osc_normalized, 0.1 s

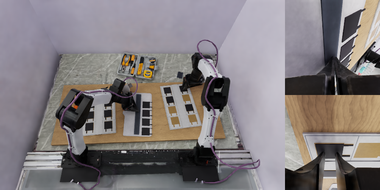R 434 -291 38, -1 1 -100, -99 -15 1, 18. L 280 16 33, 8 -71 -70, 4 -70 72, 0. Camera -164 10 964, 50 -2 -86, -1 -100 2

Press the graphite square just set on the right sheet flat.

[0.000, 0.000, 0.000, 0.000, 0.000, 0.000, 0.60, 0.000, 0.000, 0.000, 0.000, 0.000, 0.000, 1.00]
